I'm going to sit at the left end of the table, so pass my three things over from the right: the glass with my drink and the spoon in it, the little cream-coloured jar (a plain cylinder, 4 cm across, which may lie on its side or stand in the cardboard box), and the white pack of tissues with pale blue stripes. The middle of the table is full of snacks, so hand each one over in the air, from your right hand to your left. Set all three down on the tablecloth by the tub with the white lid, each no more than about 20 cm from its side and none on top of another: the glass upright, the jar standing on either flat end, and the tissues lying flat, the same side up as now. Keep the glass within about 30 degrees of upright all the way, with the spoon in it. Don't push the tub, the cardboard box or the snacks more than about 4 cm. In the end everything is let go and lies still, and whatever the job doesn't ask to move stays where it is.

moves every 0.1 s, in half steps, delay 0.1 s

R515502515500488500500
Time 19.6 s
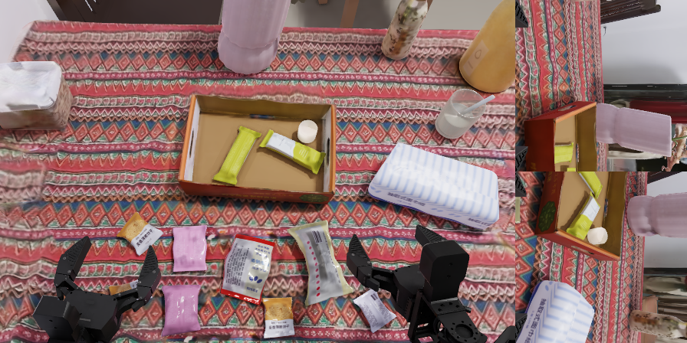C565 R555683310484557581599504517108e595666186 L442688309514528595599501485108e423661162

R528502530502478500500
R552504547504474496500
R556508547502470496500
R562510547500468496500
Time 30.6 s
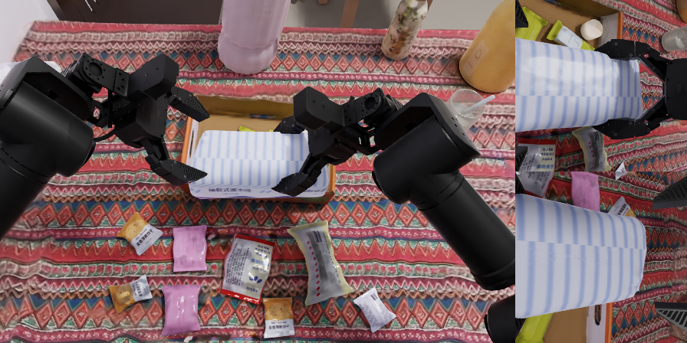C565 R506687339436577499500501600089e592648266 L484673340565576501500501400108e401639269

L522532498
L518528500
L518528502500500502500
L520530498
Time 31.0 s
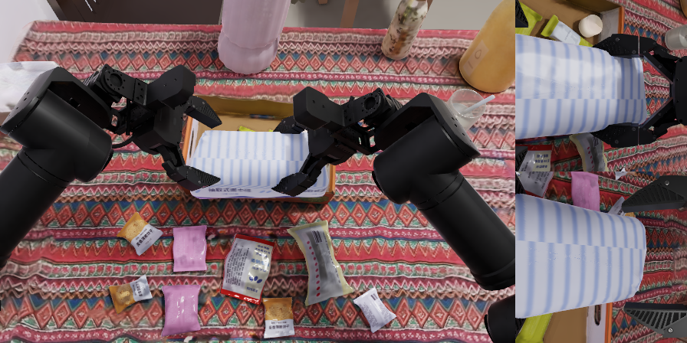C565 R506687339436576499500501600089e592648266 L488679340564577501500501400108e404642270

L516524499
L512520499
L510518499
L508516499
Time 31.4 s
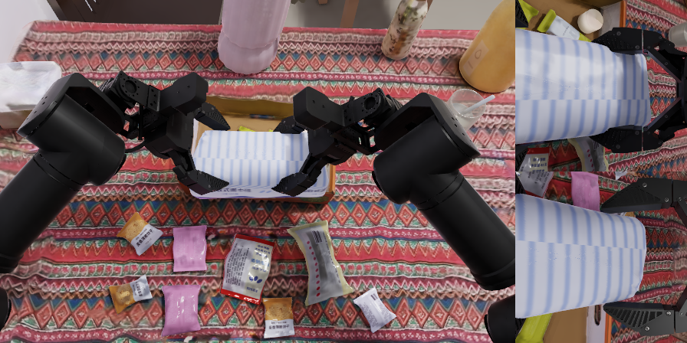C565 R506687339436576499500501600089e592648266 L491683340564577500500501400108e406644270

L508516499
L510516499
L508514499
L504510498498500500460
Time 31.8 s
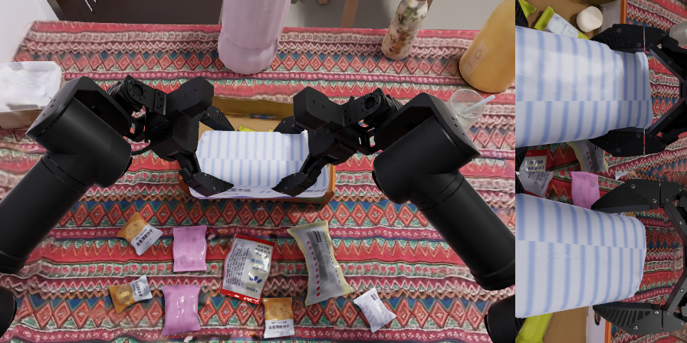C565 R506687339436576499500501600089e592648266 L493686340564577500500500400108e407645270

L500506500498500500460
L500504500500500500460
R496498496 L500504502500498500460
R496498496 L500504502500498500460
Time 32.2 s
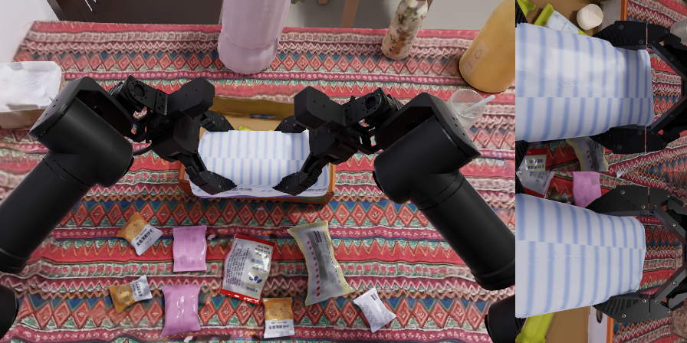C565 R506687340436577500501500600089e592648266 L493686340564577499499500400091e408645270

R496498496 L502504502500500500460
R496498498 L502504500500500500460
R496498498
R496498498
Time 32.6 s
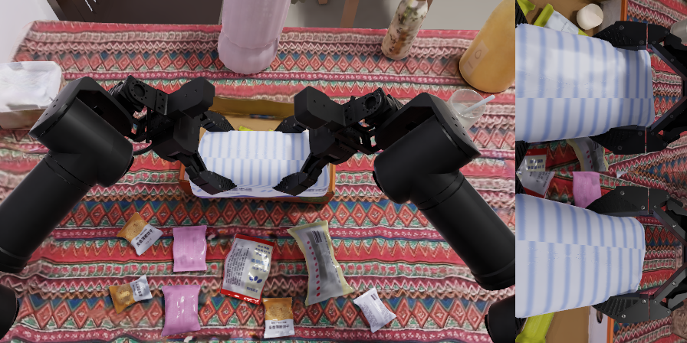C565 R506687340436577500501501600089e592648266 L494686340564577499499499400091e408645271

R496498498
R496498498
R496498498
R496498498
R496498498
R496498498
R496498498500498500520
R496498498500498500520
R496498498500498500517
R504506502500502498508
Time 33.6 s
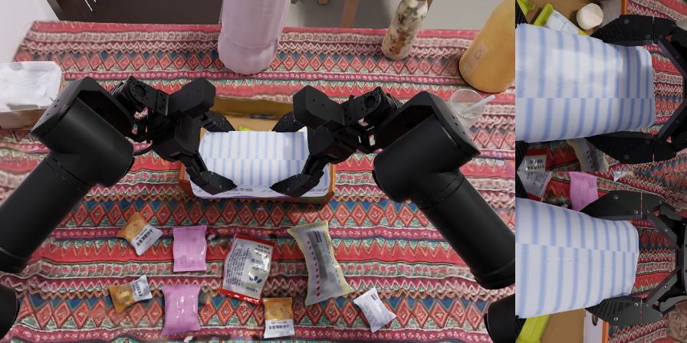C565 R505686339435576499499501600103e591648267 L494687340564577499499499400091e408645271

R508508503
R506508501
R504506500
R504506500
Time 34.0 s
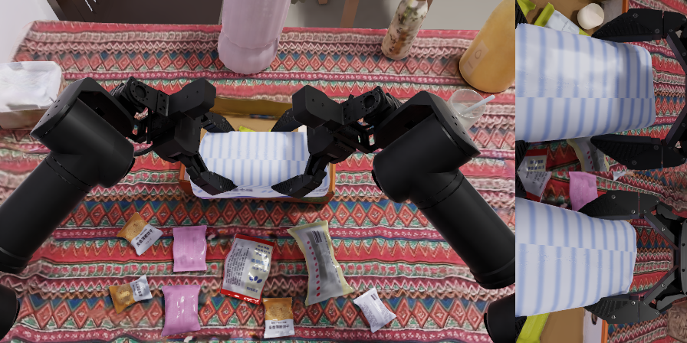C565 R505686340435576499499500600108e592647267 L494687340564577499500499400090e408645270

R518488500 L484498501
R530470499 L466498501
R538452503 L450498502
R542440506 L448498502
R546440506 L445500507500494500490
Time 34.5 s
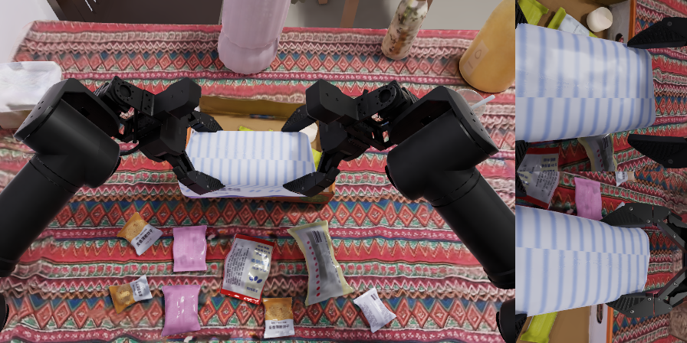C565 R512679339436577499500502600108e596644266 L485687340564577500499500400090e404644268

R546440506 L445500511500490500490
R551448508504506502500 L448498518500484500490
R557454511506510504500 L452496524500480498490
R563476513506516504500 L455496530500478498490
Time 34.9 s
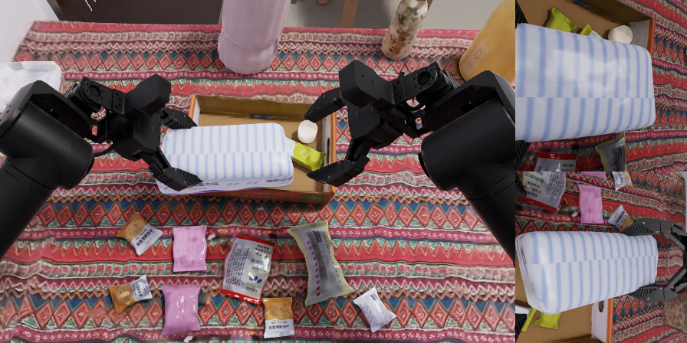C565 R521670340435576501502500600108e601641264 L476687344563577505509500400090e399644265

R565496516505522506500 L457498535500474500490
R565510514507526509500 L459496539500472500490
R567518514507528509500 L459496539500472500490
R565522512505528508500 L461494539500472500490
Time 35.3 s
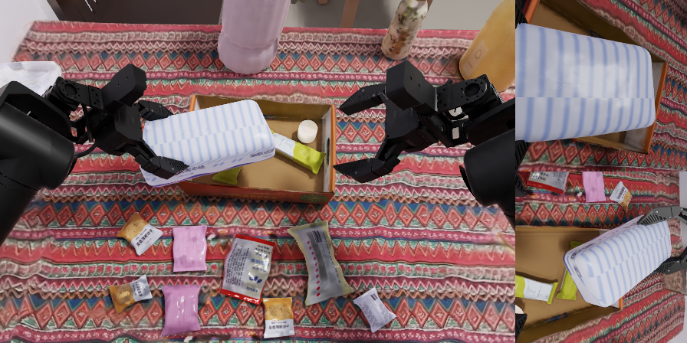C565 R534669343433572516518495598108e609643256 L467687351561577517528500404090e397644263

R565520514505528508500 L461496537500472500490
R565520514507528509500 L461494537502472498490
R565520512507528509500 L463496537500472498490
R565520512505528508500 L463496539500472498490
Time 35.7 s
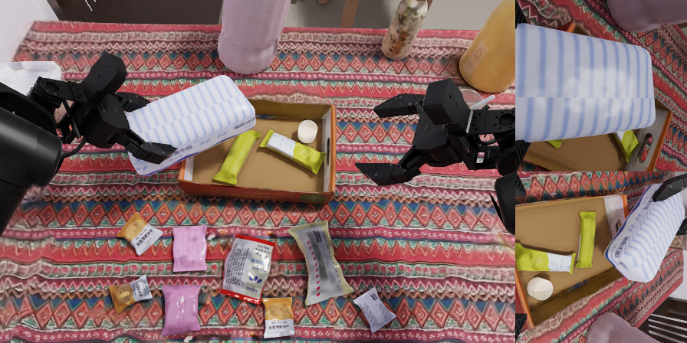C565 R547673347434567534538491592108e613647244 L458687359556577530547500412090e397645262

R565520514507528509500 L465496539500472498490
R565520514507528509500 L463496539500470500490
R561522511505528510500 L465496539500472500490
R561518513507528511500 L465494539500472498490
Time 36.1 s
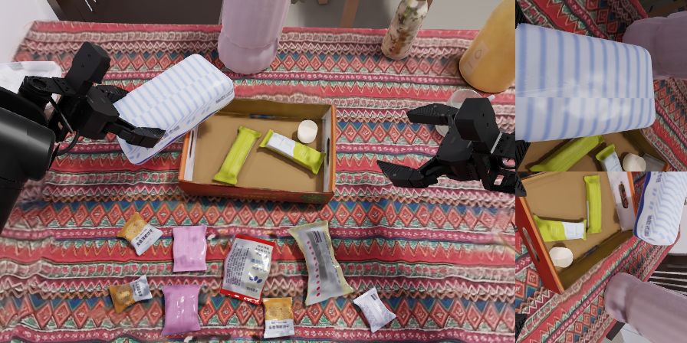C565 R560677350439561550557490582108e614652234 L450687368548578541565500424090e399646263

R561518513507528511500 L461496539500470498490
R563520511507528511500 L461498539502470498490
R563520513507528511500 L461502537502470500490
R565520514507528509500 L461508533500470500490
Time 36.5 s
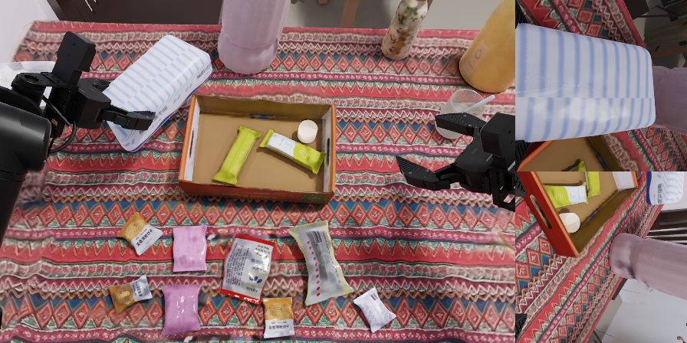C565 R573681354447554565573489568108e611658226 L441687376538577551580501440090e403648265

R565520514507528509500 L463510531500470498490
R565520514507530511500 L464518523500470498490
R565520514507530511500 L464526517500470498490
R565520514507528509500 L469536509500472498490
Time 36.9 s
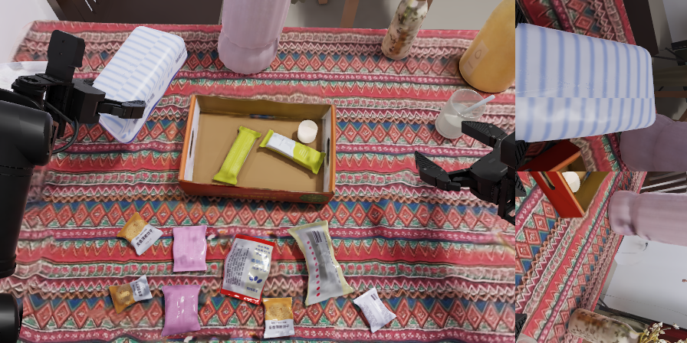C565 R586685357459547578586491551108e606663220 L433690382525577559591501460090e408652266

R567520516507528509500 L474544504500472498490
R565520516507528511500 L478550500500476498490
R563518513507528511500 L486548499500482498490
R540512507505518506500 L490528499500490500490
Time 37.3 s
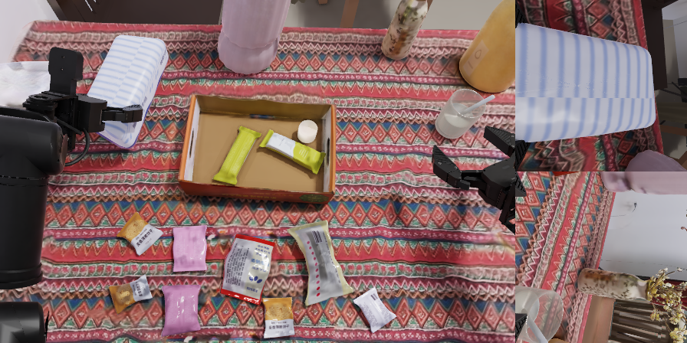C565 R599688360473541587594494532108e601668218 L427699382514577562597501477090e415658264

R534508507504514504500 L496524500
R537508509504516504500 L496524504502496500490
R537508509506516504500 L496532500
R527502508506512504500 L498524500500496498490
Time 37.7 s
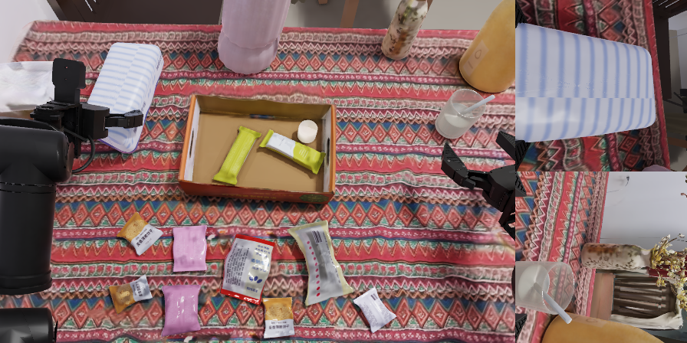C565 R607691361482538591598497521108e597670218 L426705382511577563598501481090e417661262

R524502506504510504500 L498514502
R519500508504508504500 L500510502
R518500505504508502500 L500510502e492498499
R518500505502508502500 L500510502e492496499
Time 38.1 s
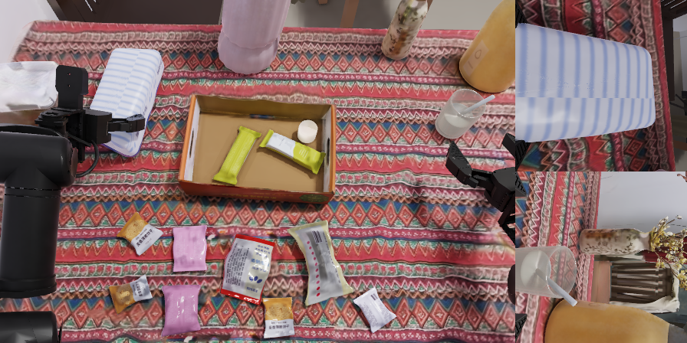C565 R611692362487536592599498515108e595671218 L426709382511577563599500483090e418662261

R516500505502506502500 L498510502
R518498505504506502500 L500510502
R514498505504506502500 L500510500
R508498503 L500508498
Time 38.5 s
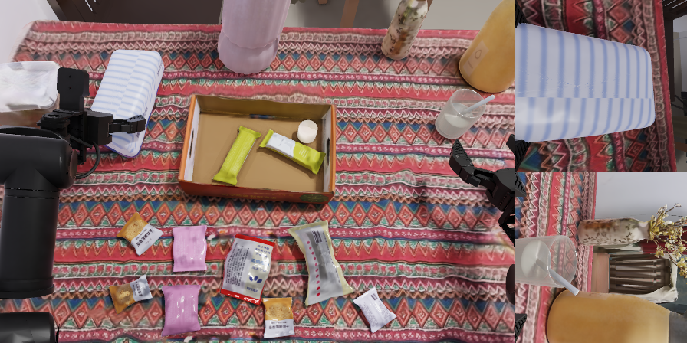C565 R614693363491534593599499510108e594672219 L426710383511576564599500483090e417662261

R504496502 L500506496
R504496502 L500506496
R504496502 L500506496
R502494502 L500506498
R502496500 L500506498
L500504498
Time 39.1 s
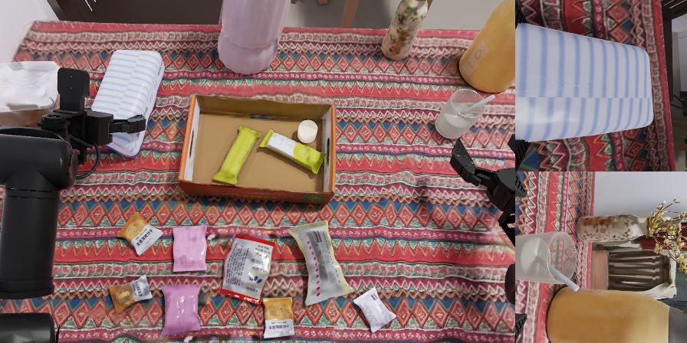C565 R614693363491534594600500510108e593672219 L426710383511576564599500483090e417662261

L500504496
L498504498
L500504498
R498506522 L498504498498500502519
R496514542 L500504498498500502519
R491522557 L497474490502500500516
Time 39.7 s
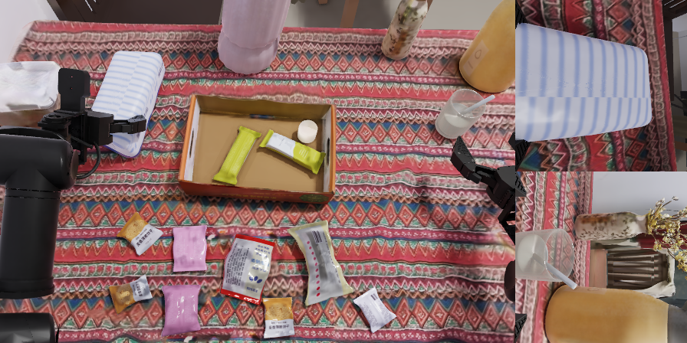C565 R615694366491533594600500509108e593672222 L426711383511577563599500483095e417663260

R493522564 L495442484508500499509
R493518560 L493418485514500497500
R496514548 L497428486512500497500
R497512538 L497440490510500499500
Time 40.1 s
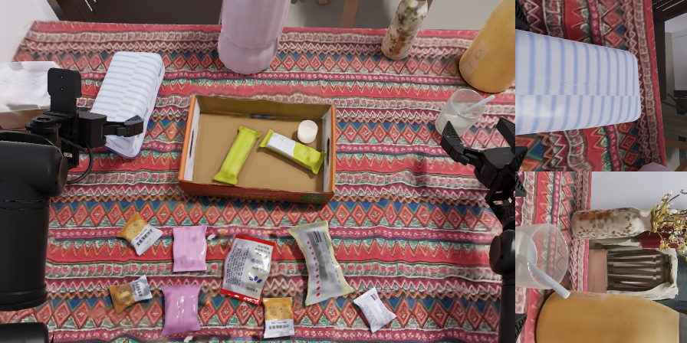C565 R614698377491533594600500509108e592670233 L425702379512574566598500483108e415664257

R498510528 L497452494508500501500
R496506522 L496460496506500501500
R496506518 L498464496506500499500
R495506516 L498468498506500499500
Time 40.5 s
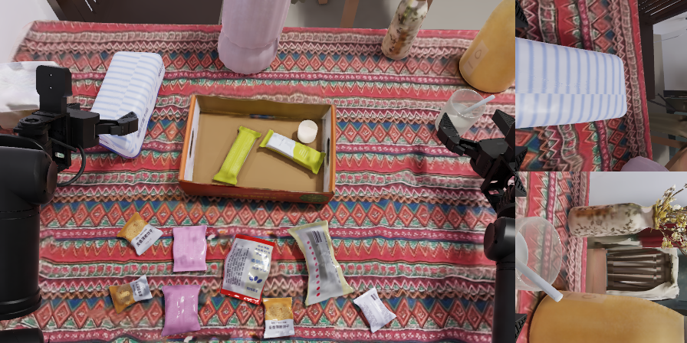C565 R614699383492533594600500509108e591669239 L425695376512572569598501482108e413665255

R495508514 L496474498
R495508512 L498476498504500498500
R495506512 L498474500
R495506512 L498476498504500500500
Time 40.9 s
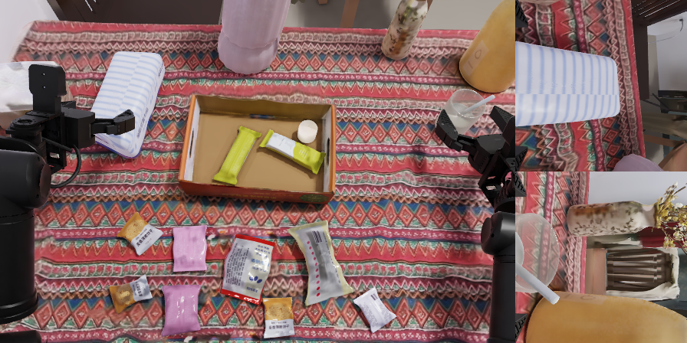C565 R614700385492533594600500509108e591668241 L424691375512570570598500483108e413665254

R495506512 L500474500e484496495
R496506506 L500480502504500498500e484496495
R496502502 L496486504
R496502500 L500490504
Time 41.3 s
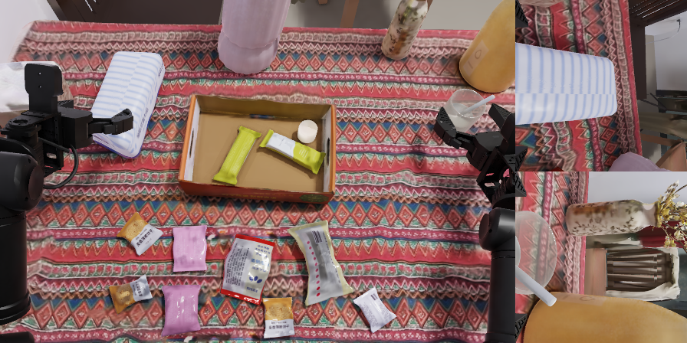C565 R614701387492533594600500509108e590667243 L424689374513570571598500482108e411665254

R496504500 L500490504
R496502500 L500490504
R496502500 L500490504
L500492504
L500494502
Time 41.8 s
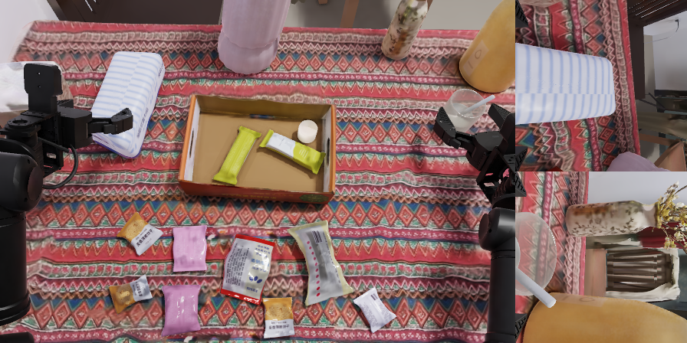C565 R613701387491533594600500509108e590667243 L424689375513569571598500482108e411665254

L500496500
hold
hold
hold
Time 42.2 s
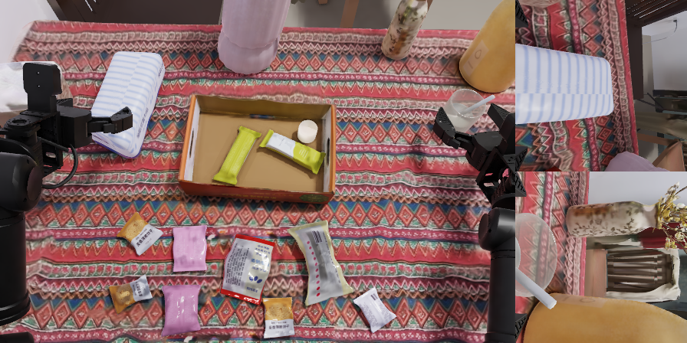C565 R613701387491533594600500509108e590667243 L424688375513569571598500482108e411665254

R500500500498500502460
R500500500498500502460
R502496502500500500460
R502496502502500500460
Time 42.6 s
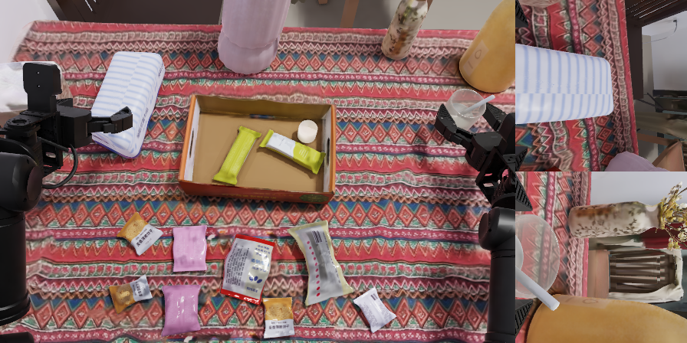C565 R613701387491534593600500509081e590667243 L424688375513569571598500482108e411665254

R502498500500500500460
R502498500500502500460
R502498500500500500460
R494470496 L508500497502504500500
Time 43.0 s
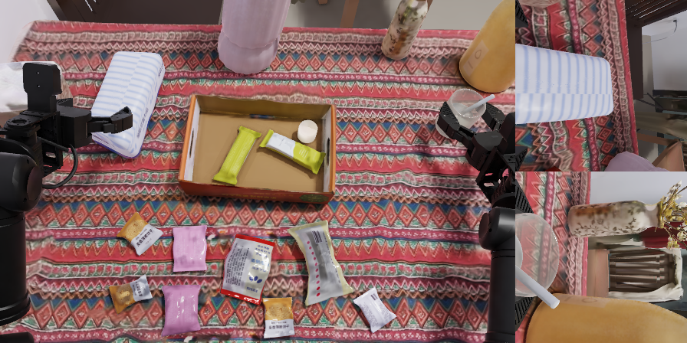C565 R613701387491534593600500509074e591667243 L424688375513569571598500482108e410665253

R489442489500496500490 L517498493502508498500
R475430484504488498490 L525500486502514496500
R466438479504482498490 L531502485504518496500
R456452476500480500490 L532504483504520498500
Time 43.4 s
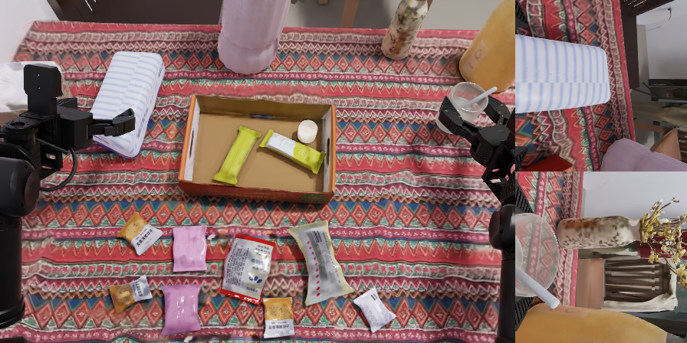C565 R608692384485534593599501516074e593667240 L428686373519567572597499476108e408665252

R456452476500482498490 L536504481502520498500
R454450478502480498490 L534502481502520496500
R450456476502480500490 L536502481502520496500
R448466476502480500490 L532504481502518496500
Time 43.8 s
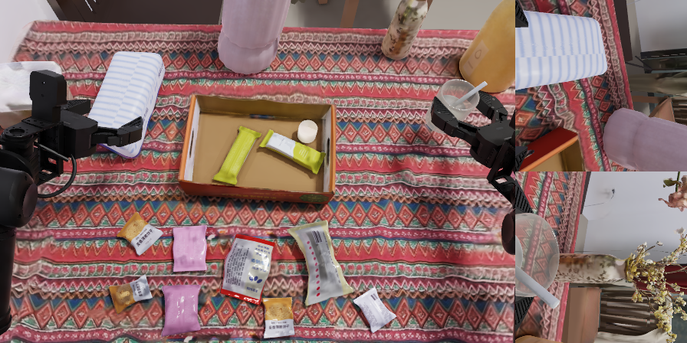C565 R598684379472535589595501530074e597666236 L435686370531564570593497462108e404664248

R442470477502478498490 L536502481504520496500e475492484
R440478477500478498490 L534504481504520496500e473490486
R436480477500478500490 L532506481502518498500
R434484476500480500490 L534508479500518496500
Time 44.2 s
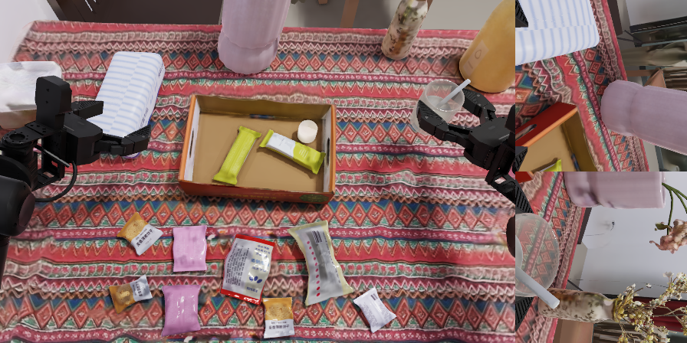C565 R586678375458534584590501545074e600665234 L442685367542560568586496450108e399663245

R434488478500480500490 L536504479502520496500
R432492478502478500490 L532506481502520496500
R434494478502478498490 L532506481502520496500
R434494478500480500490 L532506481502518496500
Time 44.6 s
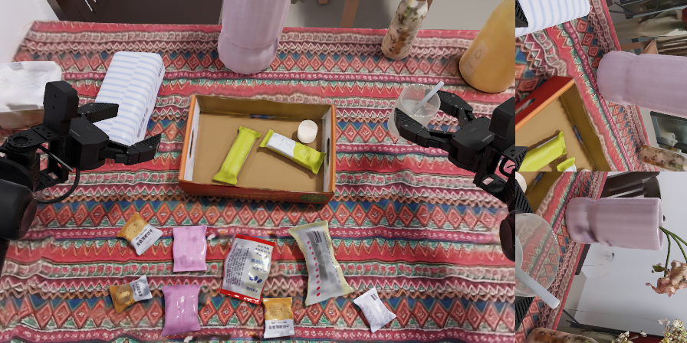C565 R572677370446534577582501558074e601664234 L449684363554557562578495438108e397662244

R432494478500480500490 L532506481502518496500
R431492480502480500490 L532506481502520498500
R431490482502478500490 L530506482502520498500
R431490482502478500490 L531502485504518496500
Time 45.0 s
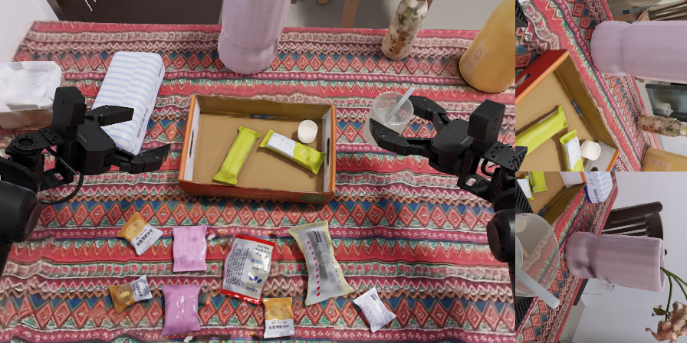C565 R558677365435535567572501569074e601664234 L456684359564554555568494427108e396661243

R433490482502480500490 L529500484504518496500
R433492480502480500490 L532502483502518496500
R431490480502480500490 L531502485504518496500
R431490482502480500490 L531500485504520496500
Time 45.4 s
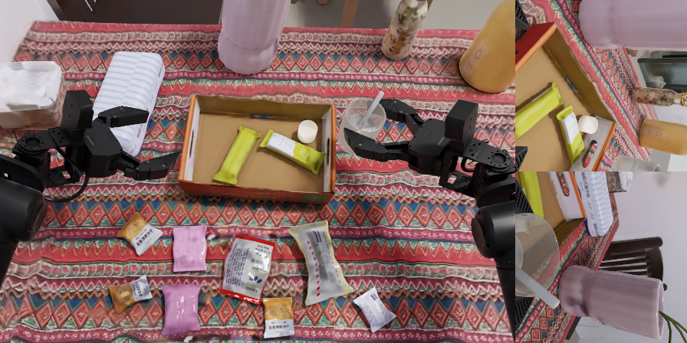C565 R545677361426535557561502579074e601663237 L463683356572550548558494419108e396661244

R429492482502478500490 L532502483502520496500
R429492482502478500490 L533500485504518496500
R431492482502480502490 L536500483504518496500
R431492482502480502490 L536500483502520496500
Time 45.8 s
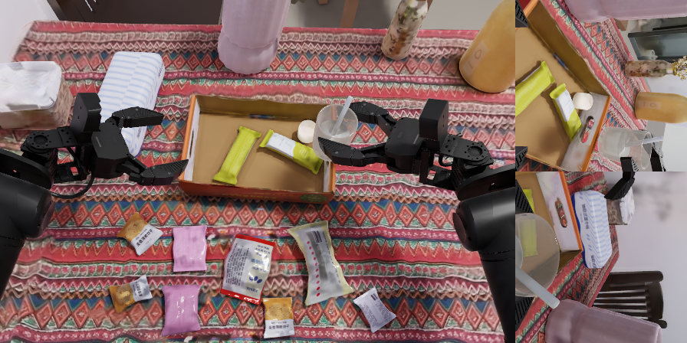C565 R531677357418535545549501587074e599663241 L469683352580546539546496411108e397660246

R429494482502480500490 L533500485504520496500
R429492482502480500490 L533500485504518496500
R429490482502480502490 L534500483502518496500
R429492482502480502490 L534498483504520496500
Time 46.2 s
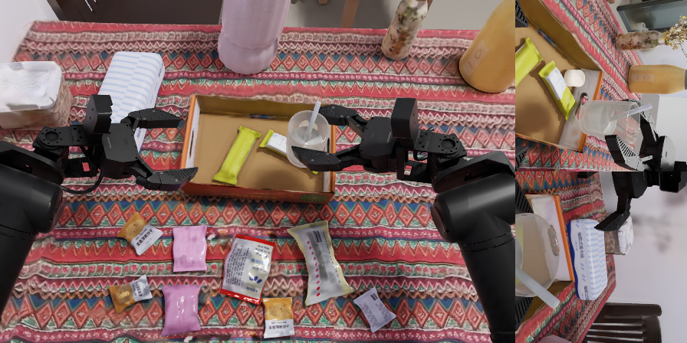C565 R517677352412535533536501593074e596663245 L476682348586543529533497406108e399661249

R431492482502480502490 L533500485504518496500
R457492490502486500490 L521502492502512498500
R462492493502490500490 L517502491502510500500
R460492493502490500490 L517500491502510498500
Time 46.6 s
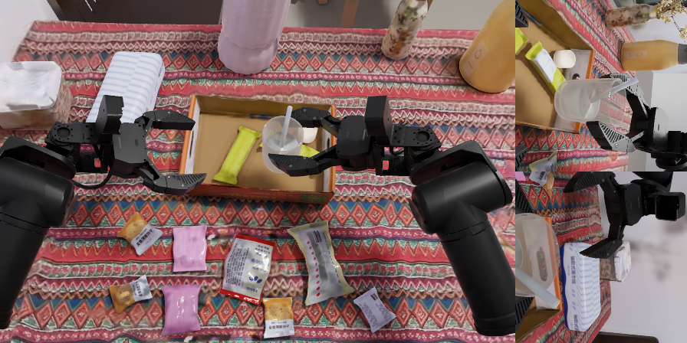C565 R507677349409535522524501597074e592662250 L481682346589540520523499403108e402661251

R457492488502488502490 L521500490502510498500
R468492493502490502490 L515502493500508500500
R476492496502494502490 L510500495500506500500
R478492496502494502490 L508502497502504500500
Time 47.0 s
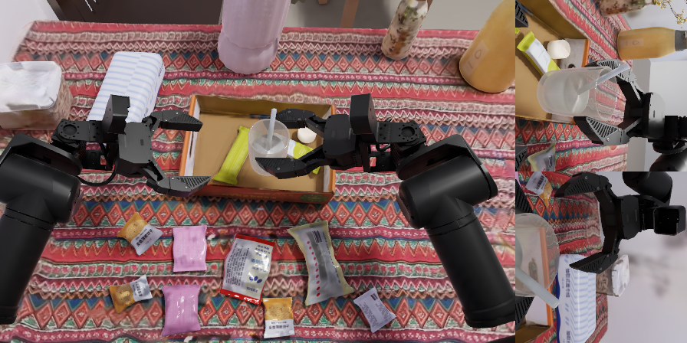C565 R500677347407534516517501598074e589662253 L484681344591539515517499401108e404661253

R480492496 L508502497502504500500
R480492496500496500490 L508502495500506498500
R480494496500494500490 L508502497
R480492496 L506502497
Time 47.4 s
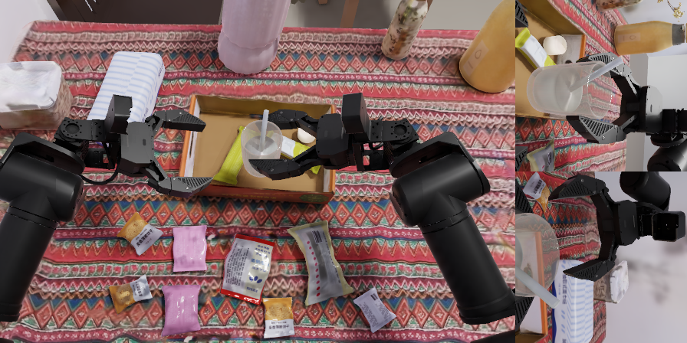C565 R497677346407535513514501599074e588662254 L485681344592538513515500401108e404661254

R484494499502496502490 L506500497500504500500
R490494499 L504502496
R494494501 L504502498
R496492502
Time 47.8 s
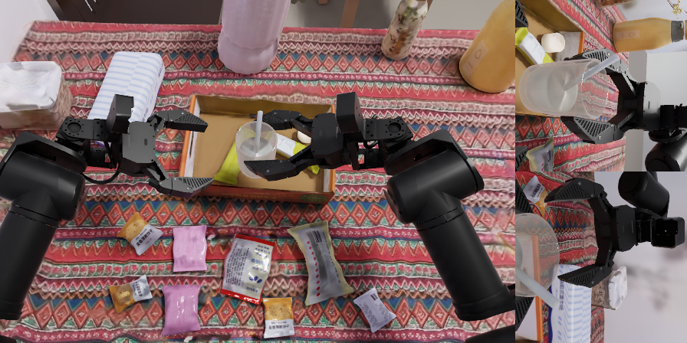C565 R495677345407534511512501599074e587661255 L486681343592538512513500401108e405661255

R496492500
R496492500
R496492500
R496494502
R498496502
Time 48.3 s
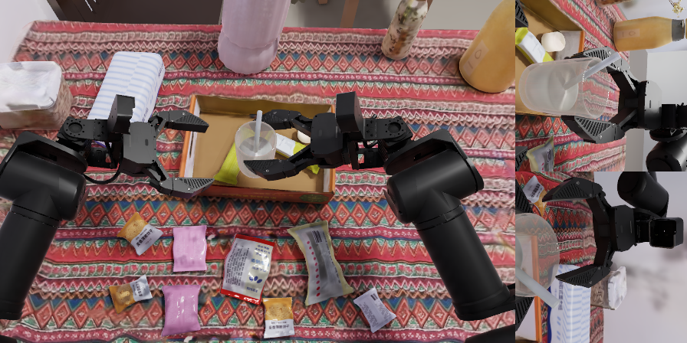C565 R495676345407534511512501599074e587661256 L486682343592538512513500401108e405661255

hold
hold
hold
L516506503
L532512505
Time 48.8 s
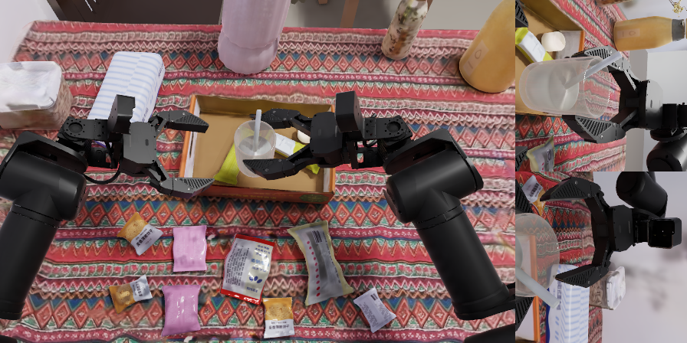C565 R494676345407534511512501599074e587661256 L487682343592538512513500401108e406661255

L546516506
L548516506
L532510505
L526508504
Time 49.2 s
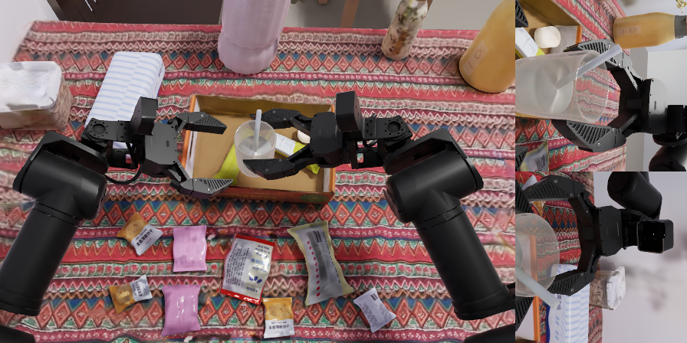C565 R495676345407534511512501599074e587661256 L495685344592538511512500401108e410662257

L526510506
L530510505
L520508504
L516504503
